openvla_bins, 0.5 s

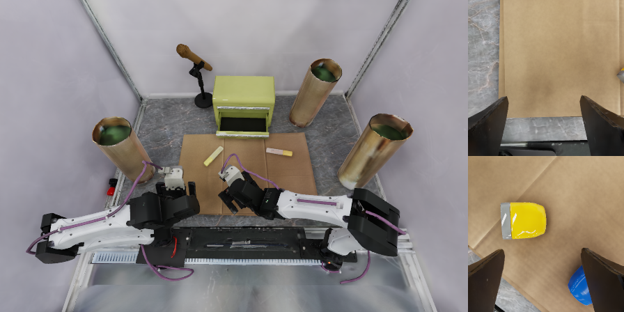R 12 149 817, -44 -13 89, 73 -63 27, 83. L -187 143 766, 3 -35 94, 100 -2 -3, 75. Camera 853, -3 -49 -87

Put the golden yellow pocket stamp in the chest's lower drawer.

128 128 128 127 128 128 252 128 128 128 128 128 128 226
